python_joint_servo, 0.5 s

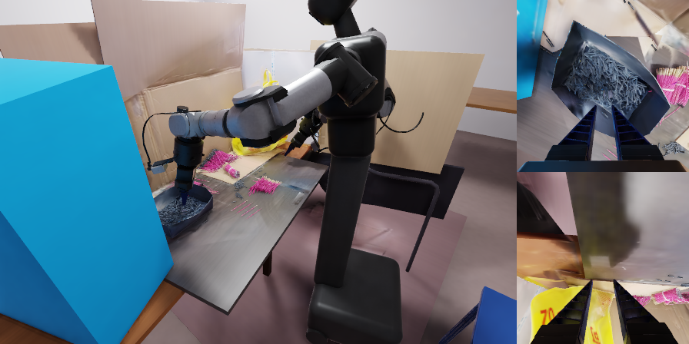R joints 22 -27 31 -137 12 68 125, 243 -187 34, 47 0 -88, 0 100 0, 40. L joints -48 67 -49 -80 67 69 40, 441 391 80, 21 10 -97, 42 -91 -1, 30. Camera -85 1032 645, 32 -81 -50, -93 -37 0
right.servo_j([0.387, -0.466, 0.534, -2.383, 0.202, 1.188, 2.187])
right.gripper.move(0.040)
left.servo_j([-0.835, 1.165, -0.848, -1.395, 1.167, 1.198, 0.691])
left.gripper.move(0.030)

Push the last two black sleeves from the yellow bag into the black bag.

left.servo_j([-0.870, 1.253, -0.811, -1.536, 1.217, 1.296, 0.642])
left.gripper.move(0.045)
